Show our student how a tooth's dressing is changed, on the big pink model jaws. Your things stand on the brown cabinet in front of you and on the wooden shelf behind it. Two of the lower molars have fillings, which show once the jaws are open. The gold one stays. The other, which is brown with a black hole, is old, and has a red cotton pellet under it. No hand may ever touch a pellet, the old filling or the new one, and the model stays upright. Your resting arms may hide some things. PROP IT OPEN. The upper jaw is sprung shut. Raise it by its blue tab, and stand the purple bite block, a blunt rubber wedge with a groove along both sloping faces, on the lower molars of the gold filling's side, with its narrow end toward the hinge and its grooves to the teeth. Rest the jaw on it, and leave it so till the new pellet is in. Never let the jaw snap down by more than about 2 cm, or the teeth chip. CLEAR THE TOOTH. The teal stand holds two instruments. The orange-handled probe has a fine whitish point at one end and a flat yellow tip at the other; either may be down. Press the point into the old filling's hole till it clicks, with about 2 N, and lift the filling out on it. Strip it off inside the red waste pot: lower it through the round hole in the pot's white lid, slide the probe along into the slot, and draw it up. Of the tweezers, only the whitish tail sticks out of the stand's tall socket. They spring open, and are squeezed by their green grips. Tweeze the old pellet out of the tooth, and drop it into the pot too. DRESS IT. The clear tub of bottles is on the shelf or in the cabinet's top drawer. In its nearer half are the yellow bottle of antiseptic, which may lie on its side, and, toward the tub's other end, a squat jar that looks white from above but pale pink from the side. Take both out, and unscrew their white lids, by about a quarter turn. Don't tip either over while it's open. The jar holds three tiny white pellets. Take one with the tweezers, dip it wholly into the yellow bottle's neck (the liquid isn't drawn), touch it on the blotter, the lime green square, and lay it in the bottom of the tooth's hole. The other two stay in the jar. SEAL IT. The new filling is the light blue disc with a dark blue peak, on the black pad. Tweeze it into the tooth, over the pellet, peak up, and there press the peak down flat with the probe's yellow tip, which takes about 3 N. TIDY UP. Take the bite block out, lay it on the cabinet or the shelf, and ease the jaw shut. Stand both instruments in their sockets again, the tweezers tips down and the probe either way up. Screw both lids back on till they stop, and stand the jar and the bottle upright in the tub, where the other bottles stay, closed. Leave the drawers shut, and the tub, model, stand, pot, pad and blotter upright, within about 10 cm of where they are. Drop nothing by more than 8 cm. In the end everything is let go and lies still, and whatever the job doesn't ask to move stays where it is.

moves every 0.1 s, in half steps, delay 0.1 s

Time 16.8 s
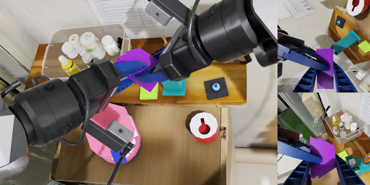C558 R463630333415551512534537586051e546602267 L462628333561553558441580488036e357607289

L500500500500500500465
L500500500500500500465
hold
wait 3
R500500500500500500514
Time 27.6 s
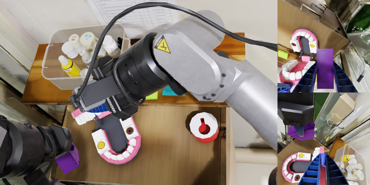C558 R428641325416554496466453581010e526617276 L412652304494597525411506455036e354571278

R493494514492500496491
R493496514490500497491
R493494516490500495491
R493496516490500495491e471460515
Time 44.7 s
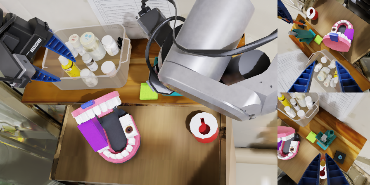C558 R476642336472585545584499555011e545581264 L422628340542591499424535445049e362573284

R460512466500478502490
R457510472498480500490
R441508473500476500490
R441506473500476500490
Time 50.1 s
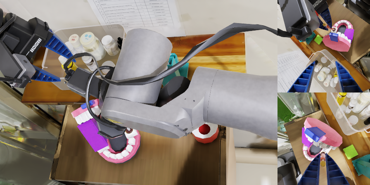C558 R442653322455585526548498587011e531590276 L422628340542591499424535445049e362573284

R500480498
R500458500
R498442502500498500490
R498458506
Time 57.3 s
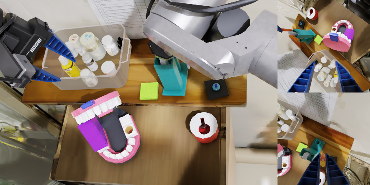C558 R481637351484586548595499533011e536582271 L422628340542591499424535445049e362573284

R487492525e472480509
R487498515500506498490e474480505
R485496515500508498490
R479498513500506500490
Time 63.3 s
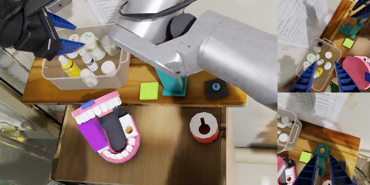C558 R473644355491587549598499520023e525579276 L427629359537586536546517413045e362572283

L498554506494466496500e499524512
L502558504494468494500
L500556504492468494500
L496558502492466496500
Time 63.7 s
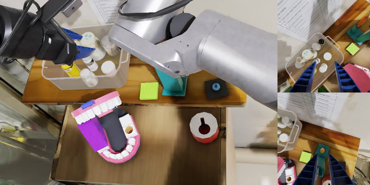C558 R474643355491587549598499520023e525579275 L428640361531586541568510427045e363575285

L496554500494466496500
L498552498492468496500
L494540490492466494500e502516508
L489532483494466494500e494514504
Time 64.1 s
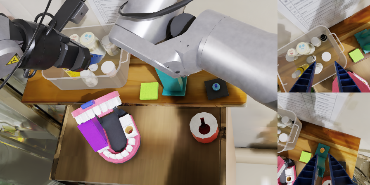C558 R474644355491587549598499520023e525578275 L427650361523587543585504447045e365576287

L493516486496482498500
L498516496498494500500
L500520502500494500500
L498524500
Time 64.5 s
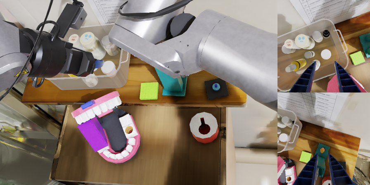C558 R474644355491587549598499520023e525578275 L426654359519588544591501458045e365578288

L498520498498498500500
L498518500498496498500
L500518502e498518506
L498518502498496500500e500518506
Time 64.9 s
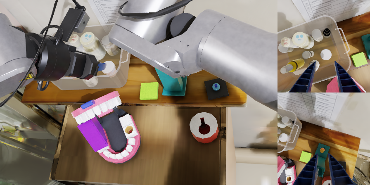C558 R474644355491587549598499520023e525578275 L426658359519588544592500460045e366579288

L500514500
L500508500
hold
hold
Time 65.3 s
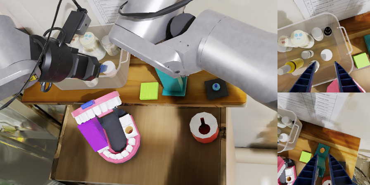C558 R474644355491587549598499520023e525578275 L426660359518588543592500462045e366582289

hold
L504516508
L507530514
L505532512
L500520506
L500516506
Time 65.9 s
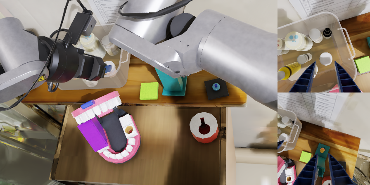C558 R474644355491587549598499520023e525578275 L427664361518588543592500462045e368584291

L500516508
L500518508
L500516506
L500516506
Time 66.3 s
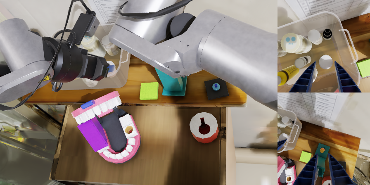C558 R474644355491587549598499520023e525578275 L428667363518588543592500462045e369586292

L498516504
L498516504
L498512500
L498508498
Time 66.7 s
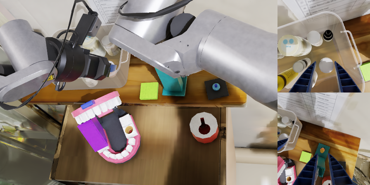C558 R474644355491587549598499520023e525578275 L428669364518588544592500462045e370587293

L498506496
L498506496
L498506496
L498506496
L500504498
L500504498
hold
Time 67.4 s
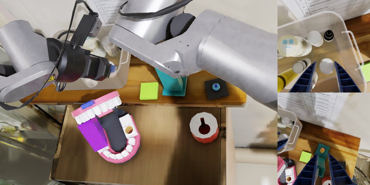C558 R474644355491587549598499520023e525578275 L428670364518588543592500462045e370587293

R500500500500500500524 L500500500500500500460
R500500500500500500524 L500500500500500500460
R500500500500500500513 L500498502500500500465
L500498502500500500465
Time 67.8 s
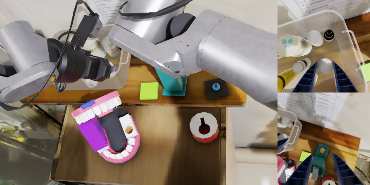C558 R474644355491587549598499520046e525578275 L428670364518588543592500462036e370587293

L500498500500500500465
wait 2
R491462488506486508500 L502474508
R481426475513474513500 L505450514
R480414469515472515500 L513424521
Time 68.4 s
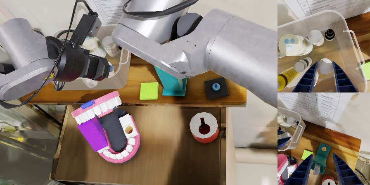C558 R472639353485585550596502527047e528577273 L428668364517589542592500462036e371586293

R478420467515470515500 L513416519
R482444467515472515500 L513416519
R486472465513474513500 L513422517
R493492472506482508500 L513442513
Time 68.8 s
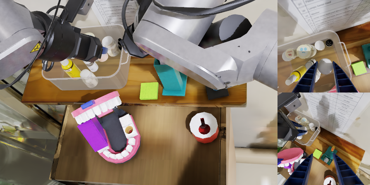C558 R468625347465576554588508547047e540575266 L429653368517589542592500462036e373582292

R493504470508482510500e539528480 L527456489504512498490
R486514461511474513500e549538472 L540462464502524498490e488492493
R494518468506482510500 L531468470502520498490e490496495
R496528468506484508500 L528484465502520498490
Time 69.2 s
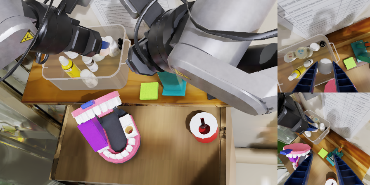C558 R466625341451570552579510561047e548580261 L435644364522588541588500453036e373579291

R490536460510476509500 L533496448500528500490
R496538464506482508500 L532494458500524498490
R496542464506484510500 L526498463500522498490
R492550458509478512500 L528502457500528498490
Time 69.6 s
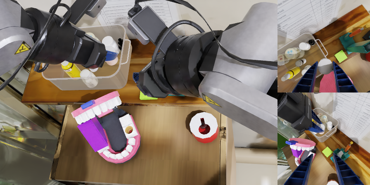C558 R464631334440563549569510572047e555585255 L440643355529589537578500438036e370578290

R498552462504482510500 L526502463500522498490
R498548464504484510500 L520504467502520498490
R494552460508480510500 L520506461502526498490
R496556460506482510500 L518508461500524500490
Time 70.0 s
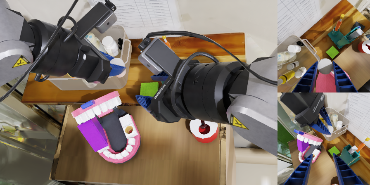C558 R463641327428555543556509582047e559593250 L445645347535588531566500425036e368579289

R498556460504484510500e517562473 L518506465500522498490
R498558456506482510500 L518508463500524498490e488518501
R494560454507482512500 L516508465500524498490e488520503
R496560456505484512500 L516510465500524498490
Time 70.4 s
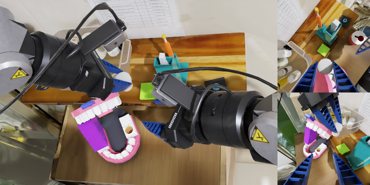C558 R462652318419547535543506590047e562605245 L448647338540589524551500414036e366581289

R500560458504484510500 L514510463500524498490
R502560458504484510500 L514510463500524498490
R502560458504486510500 L514510465500524498490
R502560458504486510500 L514510465500524498490
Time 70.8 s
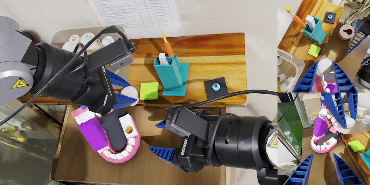C558 R461663309412540526530503595047e562618239 L451650331544589516534500406036e364584289

R502560456504486510500 L514510465500524498490
R504560458504488510500 L514512465500524500490
R504560458502488508500 L514514465500524500490
R504558458502488508500 L514514463500526498490
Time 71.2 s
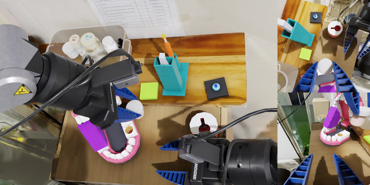C558 R461675300407533518519500598047e560630233 L453653323546589507517500401036e364586290

R503534476502494506500e483538481 L512516457500530498490
R502512494e489520489 L514520451500534498490
L514524449500536498490
L510526449500536500490
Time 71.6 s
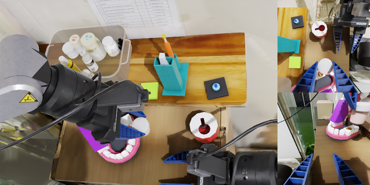C558 R462681296406530515515499599047e557636230 L456657314547588497493500400036e365589291

L506526452500536500490
L504526454498538498490e506536508
L502528456498536498490e508538508
L502528460500532498490
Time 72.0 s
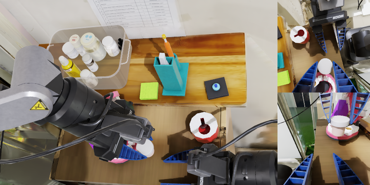C558 R462681296406530515515499599047e557636230 L456663304544588483465500406036e366594292

L501516476500520500490
L501518488500510500490
L502524494500506500490
L502528494500506500490
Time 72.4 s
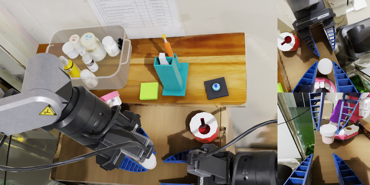C558 R462681296406530515515499599047e557636230 L456668299541588478452500412036e367598293

L502522496
L500518496500502498490
L500516496500504500490
L500514498
